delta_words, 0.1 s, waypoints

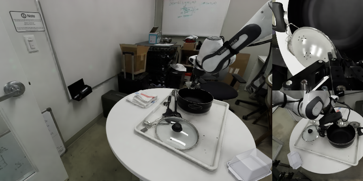R 392 402 837, -2 95 32, -34 30 -89, 6. Camera 593, 0 46 89, 100 1 0

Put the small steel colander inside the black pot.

R right 34 down 28 away 2 cw 1 tipleft 1 close 6
